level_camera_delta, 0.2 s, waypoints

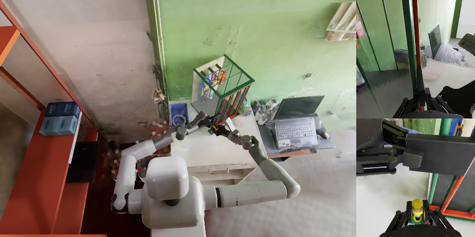R 235 1156 633, -63 42 65, 72 0 70, 19. L 218 1065 652, 84 17 51, 52 0 -85, 11. Camera 1241, -1 85 52, 100 1 0

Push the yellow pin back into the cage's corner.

R500500500500500500481 L493502496500500500489
